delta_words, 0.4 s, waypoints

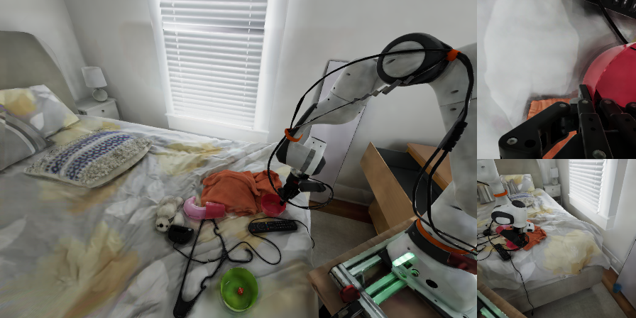R 246 679 650, -29 95 -13, -87 -32 -38, 6. Camera 691, 3 56 83, 100 -5 0

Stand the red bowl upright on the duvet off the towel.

R left 2 up 2 tipaway 0 close 5
